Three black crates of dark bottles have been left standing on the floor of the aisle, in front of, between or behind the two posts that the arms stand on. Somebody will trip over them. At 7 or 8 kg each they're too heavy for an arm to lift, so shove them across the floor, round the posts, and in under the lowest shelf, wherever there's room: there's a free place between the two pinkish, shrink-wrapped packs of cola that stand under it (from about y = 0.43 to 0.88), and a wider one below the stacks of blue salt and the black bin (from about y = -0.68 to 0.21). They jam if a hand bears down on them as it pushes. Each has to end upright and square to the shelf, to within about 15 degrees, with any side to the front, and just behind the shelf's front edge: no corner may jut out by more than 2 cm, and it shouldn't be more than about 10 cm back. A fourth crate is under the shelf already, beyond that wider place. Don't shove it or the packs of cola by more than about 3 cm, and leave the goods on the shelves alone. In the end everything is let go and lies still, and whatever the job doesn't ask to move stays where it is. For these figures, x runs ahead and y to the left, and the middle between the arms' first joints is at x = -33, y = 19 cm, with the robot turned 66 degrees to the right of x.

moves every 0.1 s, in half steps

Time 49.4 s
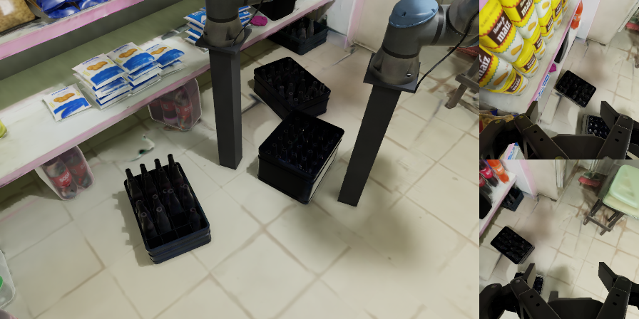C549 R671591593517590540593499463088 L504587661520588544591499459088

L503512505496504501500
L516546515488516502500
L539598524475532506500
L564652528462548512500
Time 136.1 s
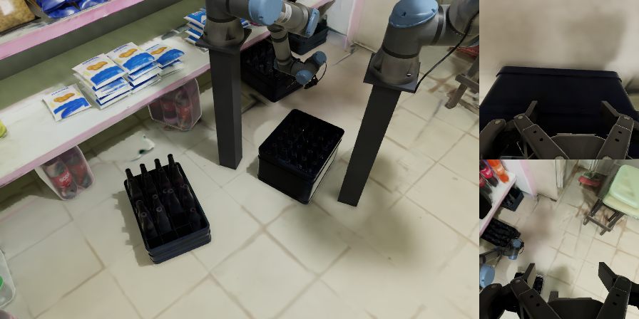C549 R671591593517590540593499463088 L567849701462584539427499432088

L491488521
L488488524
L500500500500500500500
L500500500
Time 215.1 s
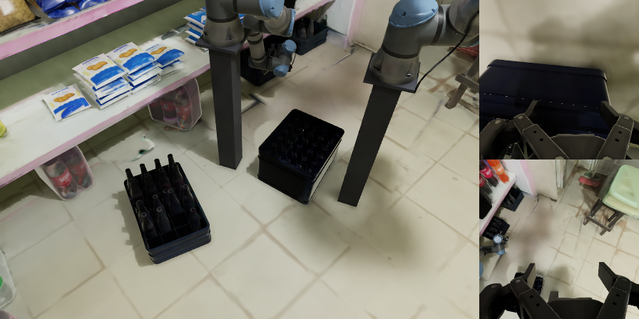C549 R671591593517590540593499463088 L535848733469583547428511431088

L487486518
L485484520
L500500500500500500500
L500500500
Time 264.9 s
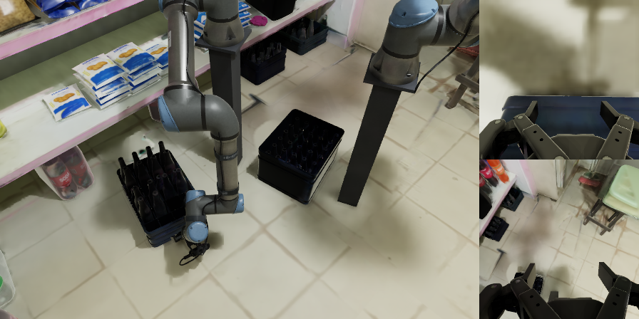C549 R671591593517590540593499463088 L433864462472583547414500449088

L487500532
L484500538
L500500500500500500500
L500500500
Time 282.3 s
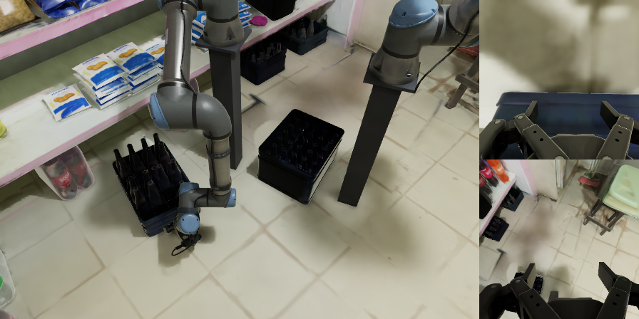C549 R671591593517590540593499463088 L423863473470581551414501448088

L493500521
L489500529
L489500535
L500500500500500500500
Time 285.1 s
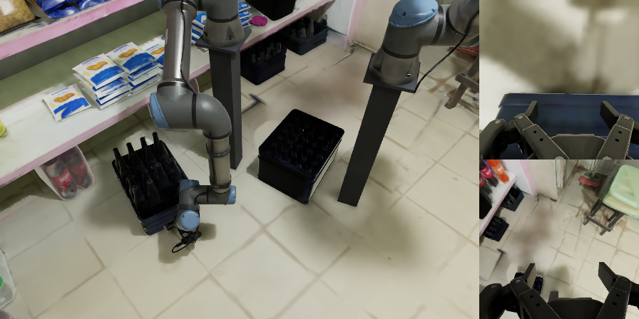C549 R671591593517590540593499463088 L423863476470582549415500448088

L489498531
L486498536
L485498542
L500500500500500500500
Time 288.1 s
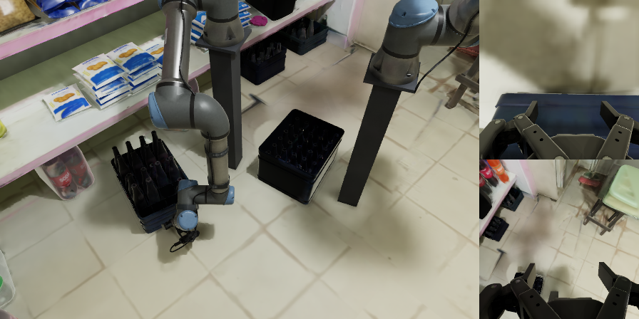C549 R671591593517590540593499463088 L420863478469580551415500448088

L492496515
L491498519
L488496524
L500500500500500500500
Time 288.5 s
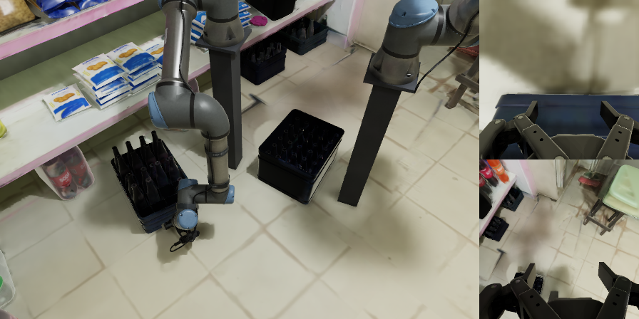C549 R671591593517590540593499463088 L420863478469581550415500448088

L500500500
L506504489
L501500492
hold
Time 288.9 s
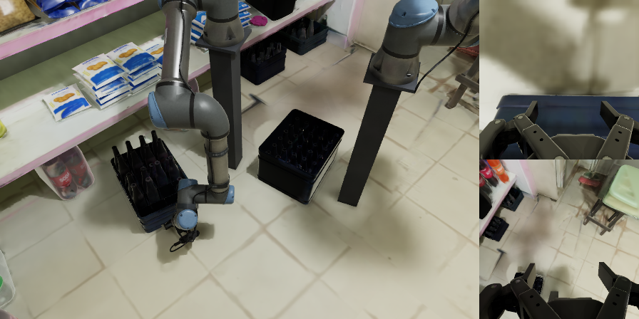C549 R671591593517590540593499463088 L420863477470581550415500448088

L499500508
L496500514502500500500
L495500519
L493498519
L493498521
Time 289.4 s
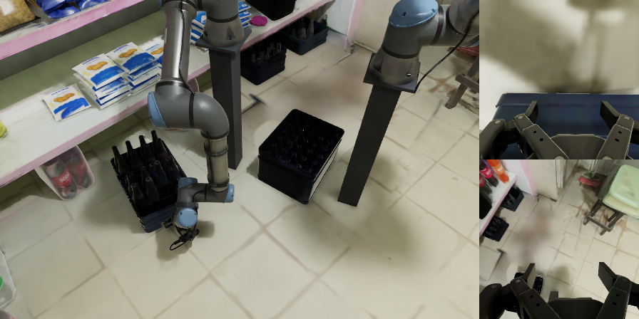C549 R671591593517590540593499463088 L420863478470581549415500448088

L490498527
L500500500500500500500
L500500500
L508504477
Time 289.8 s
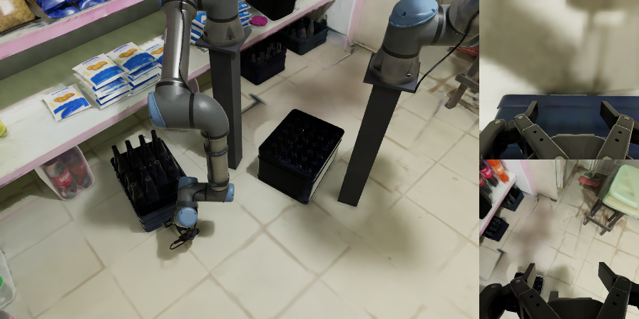C549 R671591593517590540593499463088 L420863479470582549415500448088

L505498481
L504500490
L499500508502500500500
L496498512504500501500
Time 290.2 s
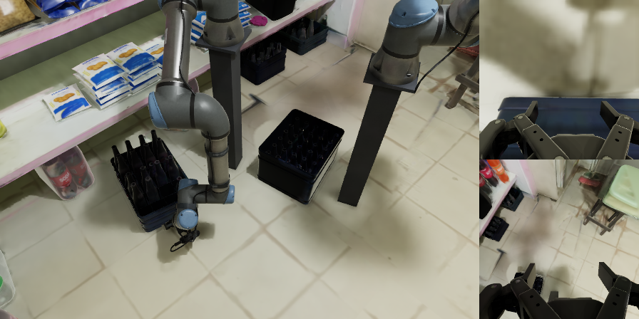C549 R671591593517590540593499463088 L421863477470581549415500448088

L493498519
L493498521
L493500519
L493498517
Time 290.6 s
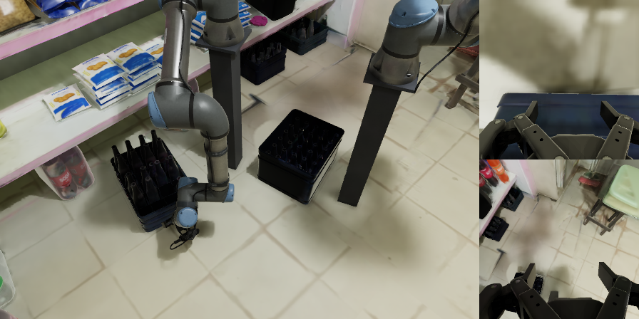C549 R671591593517590540593499463088 L420863480470581550415500448088

L491498521
L488498526
L490498527
L487498532
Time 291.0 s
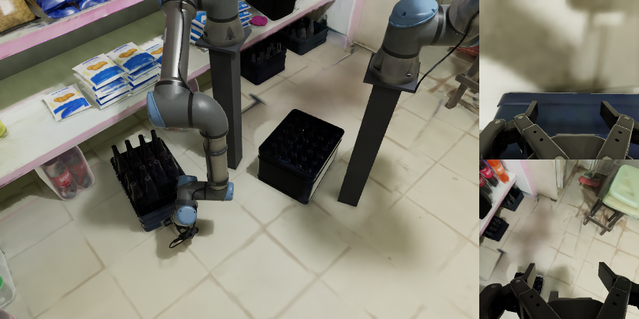C549 R671591593517590540593499463088 L419862480470582549415500448088

L489500535
L489500535
L488500539
L487500543
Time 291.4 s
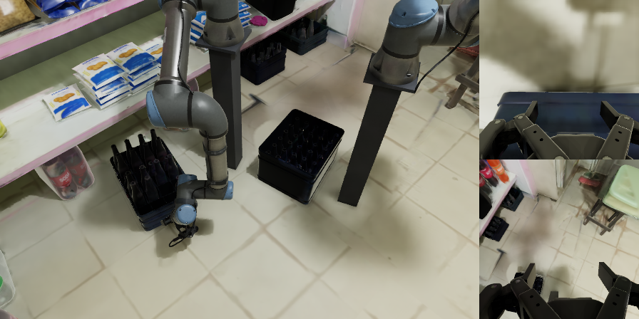C549 R671591593517590540593499463088 L419862481470582549415499448088

L488504541
L500500500500500500500
L500500500
L505502497
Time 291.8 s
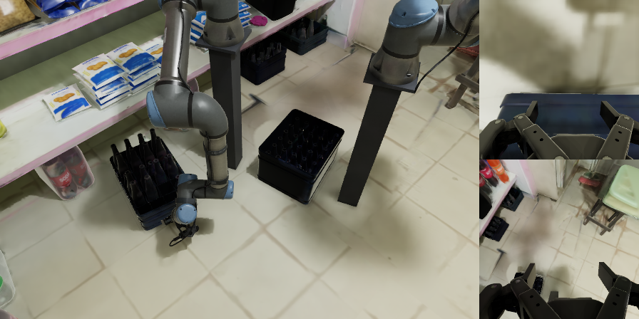C549 R671591593517590540593499463088 L419862482470582549415500448088

L501500492
L503500492
hold
L497500508504500501500
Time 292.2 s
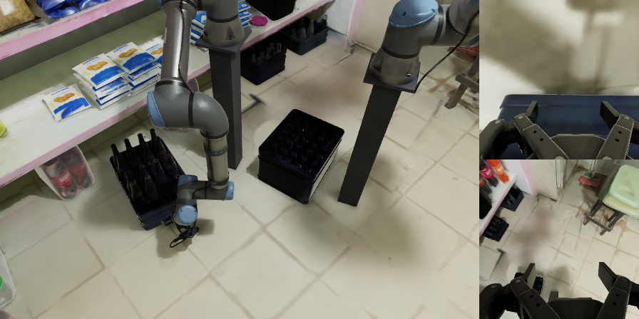C549 R671591593517590540593499463088 L420862481469582549415499448088

L496500514
L493500519
L493498521
L493498521
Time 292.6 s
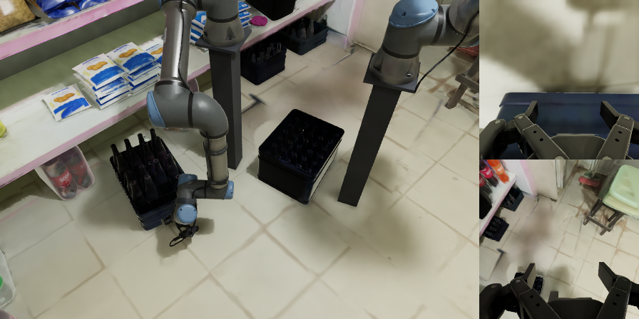C549 R671591593517590540593499463088 L419862482469582549415500448088

L490498527
L489498533
L488498539
L488500537506500501500
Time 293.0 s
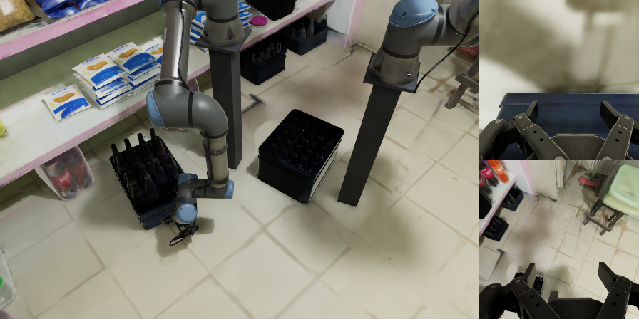C549 R671591593517590540593499463088 L419862482469582549415499448088

L500500500500500500500
L500500500
L511504479
L505500483
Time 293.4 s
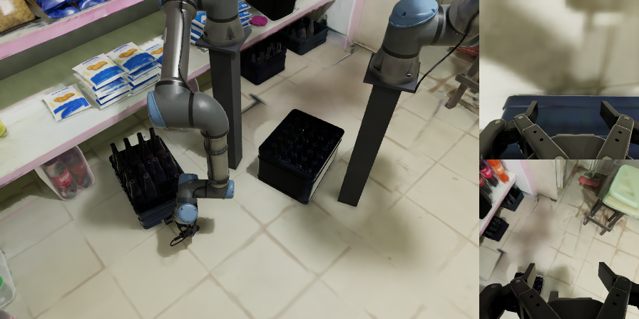C549 R671591593517590540593499463088 L420862482469582549415499448088

L501500494
L499500508504500501500
L496500514506500501500
L495500519
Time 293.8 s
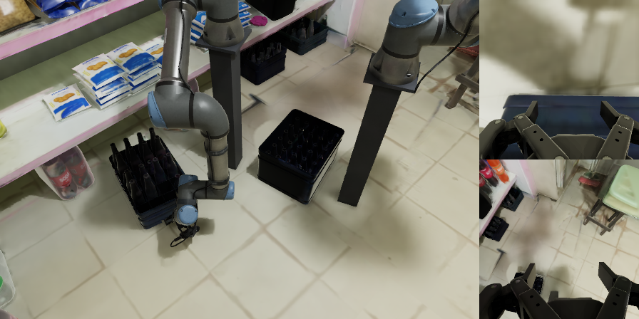C549 R671591593517590540593499463088 L420862483469581550415500447088

L493498519
L493498519
L493498517
L493498521
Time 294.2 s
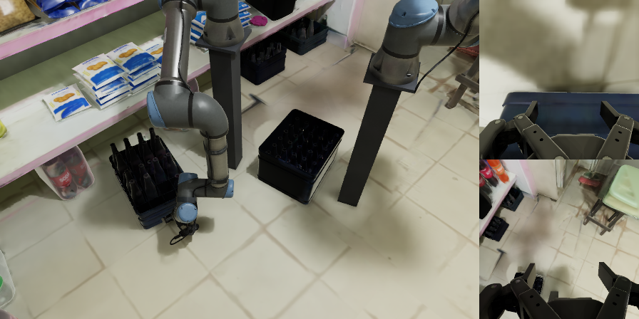C549 R671591593517590540593499463088 L419862485469581550415500448088

L490498527
L490498527
L489498531
L486498536
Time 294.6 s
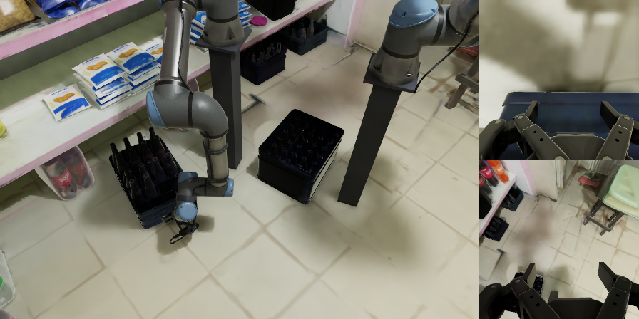C549 R671591593517590540593499463088 L420862484469581549415499447088

L500500500500500500500
L500500500
L513506470
L509500467
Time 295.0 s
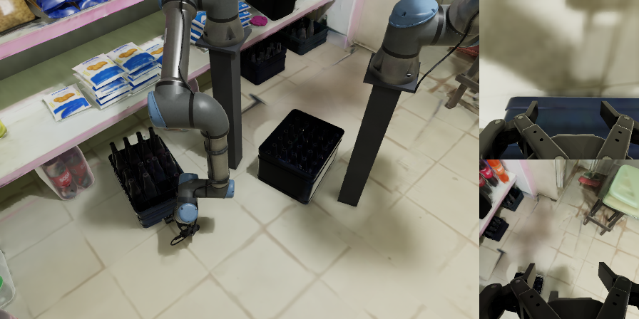C549 R671591593517590540593499463088 L420863483469581549415500448088

L505500481
L494502485
L482502485504500501500
L478502484
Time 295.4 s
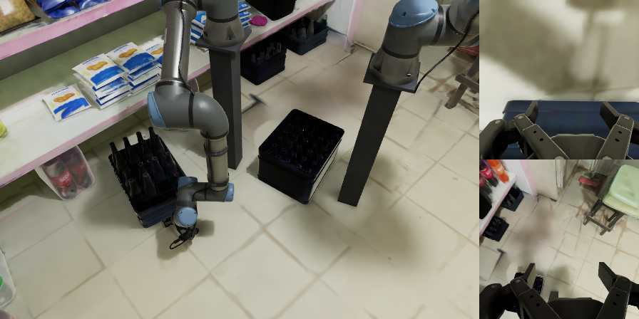C549 R671591593517590540593499463088 L419863479469581550415500448088

L486500500
L492500515
L493498519
L493498517
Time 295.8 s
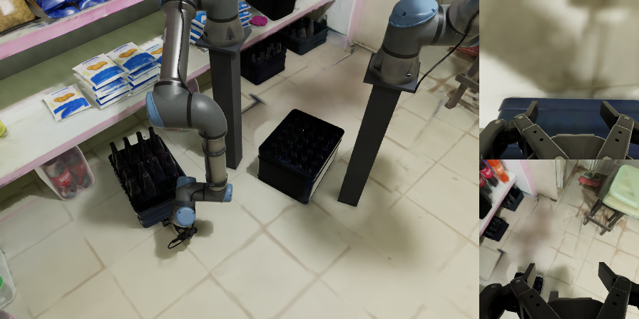C549 R671591593517590540593499463088 L417863482469580551415500448088

L494496515
L494496515
L492496515
L492498513
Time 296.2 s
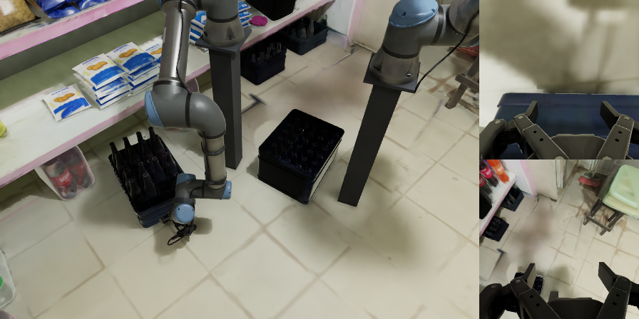C549 R671591593517590540593499463088 L416863485469580551415500448088

L495498507
L495498509
L494498515
L493498517
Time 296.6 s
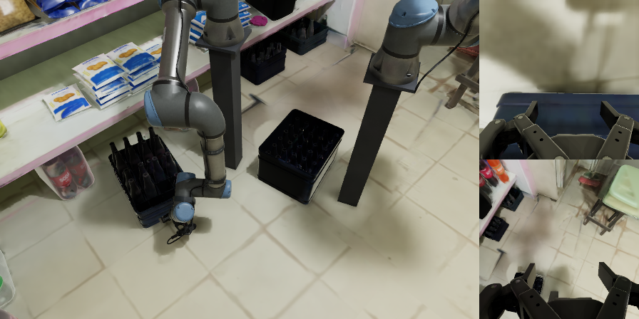C549 R671591593517590540593499463088 L416863485469581550415500448088

L491496521
L490498525
L489496529
L500500500500500500500
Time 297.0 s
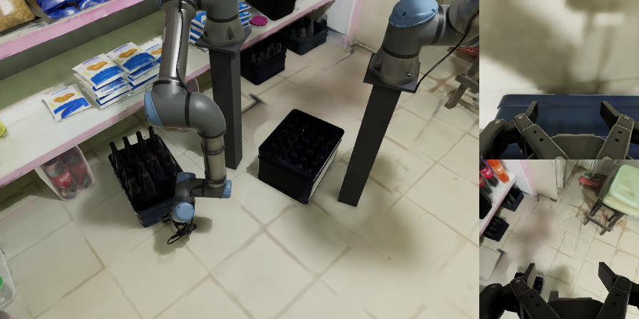C549 R671591593517590540593499463088 L416863485469581549415500448088

L500500500
L507504479
L502498484
L502498488
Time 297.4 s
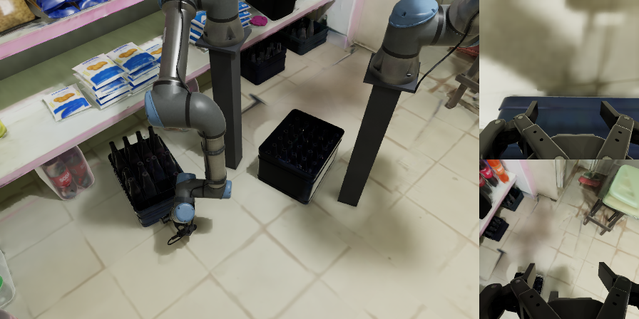C549 R671591593517590540593499463088 L417863484469581549415500448088

L497498504502500500500
L496498510
L494498515
L493498517
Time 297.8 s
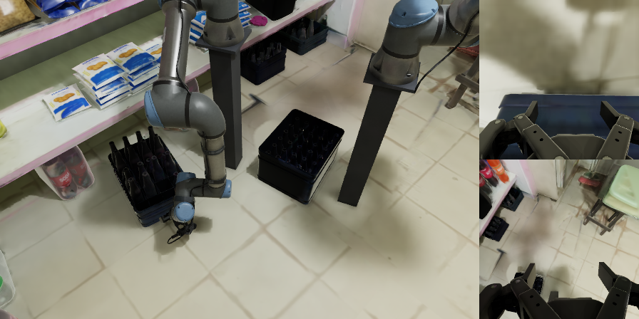C549 R671591593517590540593499463088 L416863486469581550415500448088

L493498517
L493498517
L492498525
L489498531
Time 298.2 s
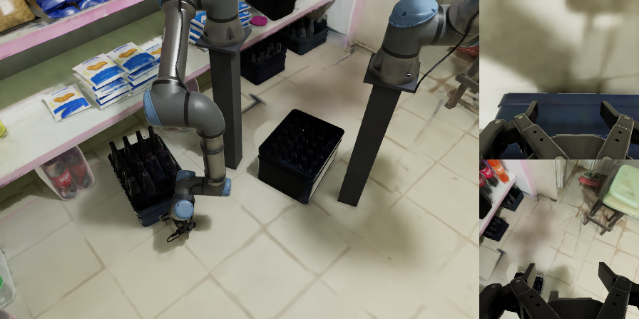C549 R671591593517590540593499463088 L416863486470582549415499448088

L489498531
L488498537
L500500500500500500500
L500500500
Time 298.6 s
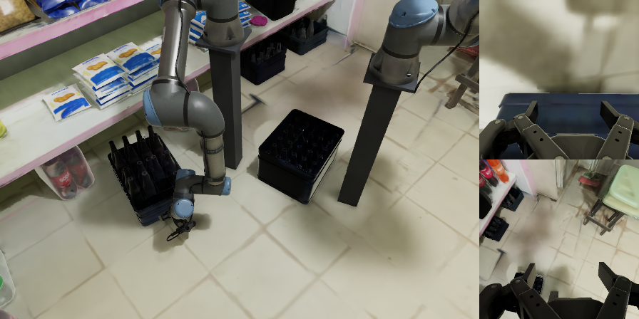C549 R671591593517590540593499463088 L416862487470582548415499447088

L508504487
L502502490
L503502494
L498500510504500501500
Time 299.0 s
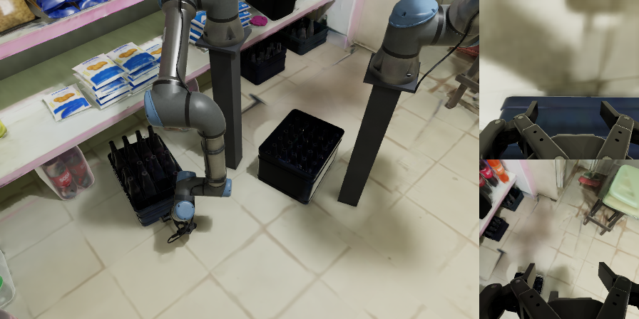C549 R671591593517590540593499463088 L417863485469582549415499447088

L497500518508500501500
L495498519506500501500
L493498519
L493498519
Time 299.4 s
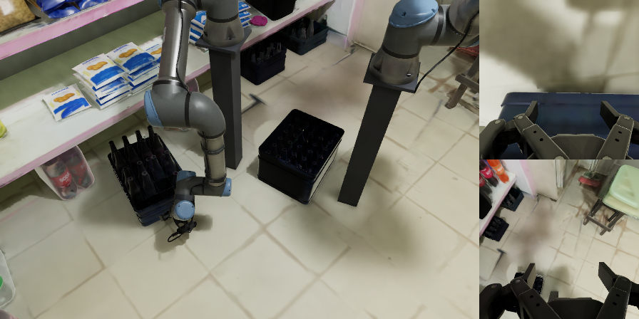C549 R671591593517590540593499463088 L416863488469581550415500448088

L491498519
L490498527
L489498533
L489498533
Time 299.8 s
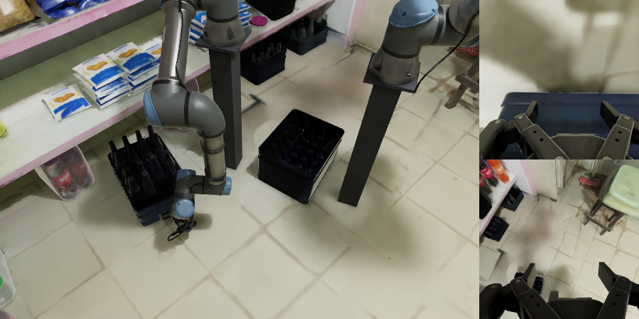C549 R671591593517590540593499463088 L416863488469581549415500447088

L486498536
L500500500500500500500
L500500500
L514502478
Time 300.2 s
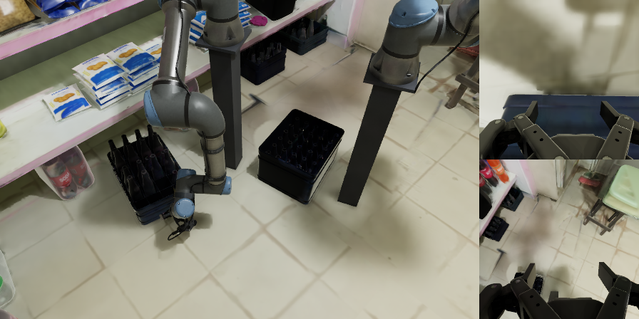C549 R671591593517590540593499463088 L417863488469581550415500447088

L511498471
L502500484
L493500481502500500500
L482500483
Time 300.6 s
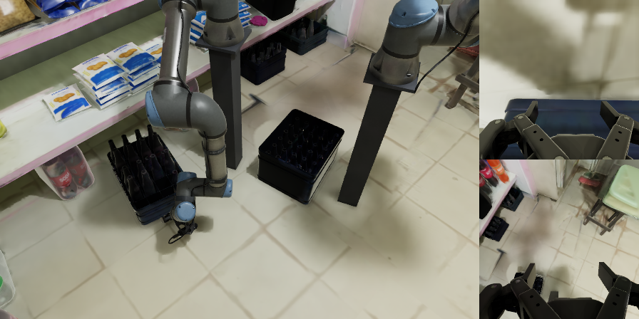C549 R671591593517590540593499463088 L417863485469581550415500448088

L478500482
L486500500
L492500513
L493500521
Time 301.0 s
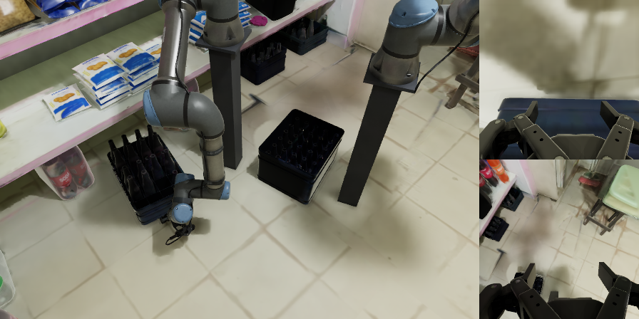C549 R671591593517590540593499463088 L415863485469581550415500448088

L493498519
L493498519
L493498517
L494498515
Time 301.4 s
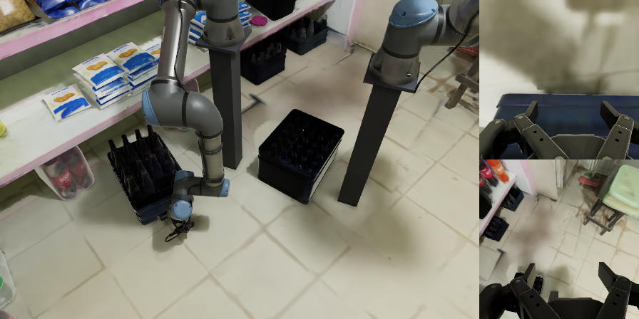C549 R671591593517590540593499463088 L414863488469581550415500448088

L494496515502498500500
L495496509
L494498515
L493498519
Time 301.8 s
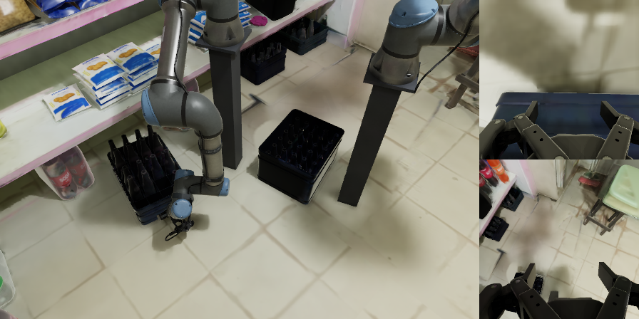C549 R671591593517590540593499463088 L414863489469581550415500447088

L492498523
L492498527
L500500500500500500500
L500500500
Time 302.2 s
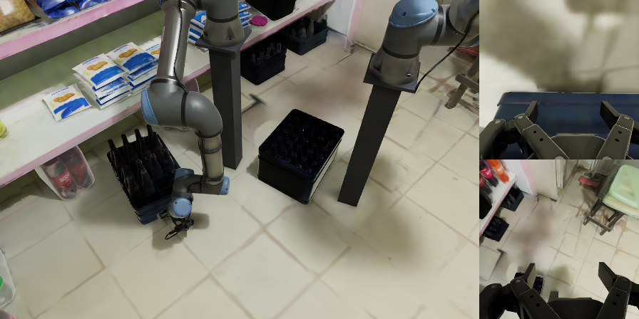C549 R671591593517590540593499463088 L414863489469581550415500447088

L509502483
L503500478
L502500486
L502500490
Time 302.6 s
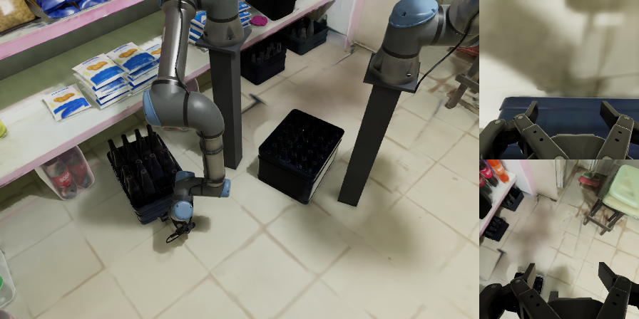C549 R671591593517590540593499463088 L415863486469581549415500447088

L499500508502500500500
L496498514
L495498519504500503500
L493498521
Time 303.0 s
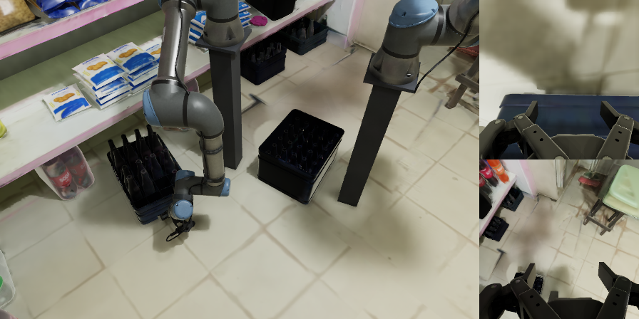C549 R671591593517590540593499463088 L414862489469580551415500447088

L493498517
L493500519
L493498519
L492498523
